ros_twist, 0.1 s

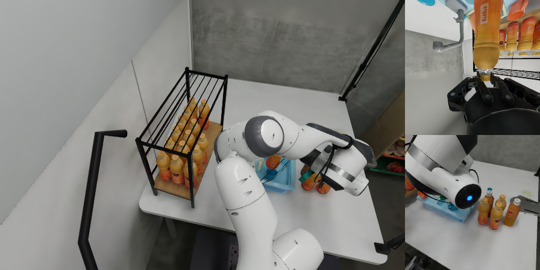R 541 -90 371, 70 70 -16, -71 71 4, 32. Camera -149 173 1152, 65 9 -76, 13 -99 0

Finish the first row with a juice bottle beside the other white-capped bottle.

twist: {linear: {x: -0.059, y: -0.105, z: -0.026}, angular: {x: 0.01, y: -0.01, z: -0.22}}
gripper: {position: 0.000}
